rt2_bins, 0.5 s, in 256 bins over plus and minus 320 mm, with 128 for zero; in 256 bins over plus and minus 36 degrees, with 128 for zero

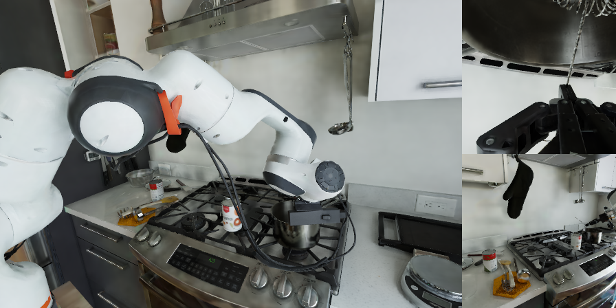R 709 -246 195, 66 55 -51, -63 78 1, 2. Camera -3 -559 546, 75 61 -24, 62 -78 -7

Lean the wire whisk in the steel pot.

0 126 127 118 128 128 128 255
